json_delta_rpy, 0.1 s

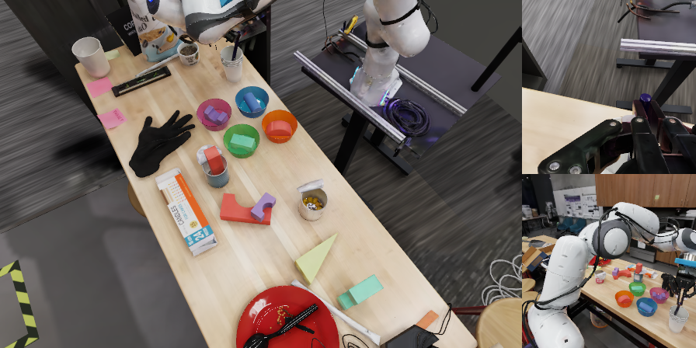R 369 -349 187, -71 3 -71, 1 100 3, 9. Camera 922 392 962, -30 -34 -89, -74 67 -1

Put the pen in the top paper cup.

{"arm": {"position": {"x": 0.1, "y": 0.0, "z": -2.6}, "rotation": {"roll": -0.2, "pitch": -0.1, "yaw": 0.1}, "grip": 0.00}}
